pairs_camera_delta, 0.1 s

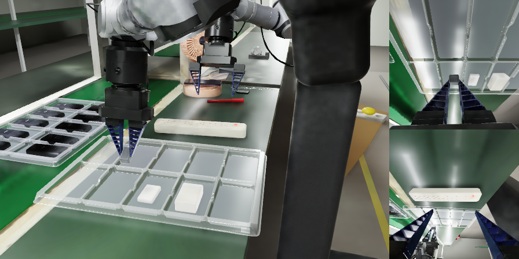R 63 -112 1049, -7 100 3, 98 7 -17, 103. L -154 50 779, -4 96 27, 98 9 -19, 22. Camera 419, 0 -92 -39

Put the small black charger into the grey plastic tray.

R: position x=+0 y=+0 z=-2 rotation rx=+0.0 ry=-0.3 rz=+0.0 grip=+1 | L: position x=-14 y=+26 z=-28 rotation rx=-11.3 ry=-0.3 rz=+1.8 grip=-15
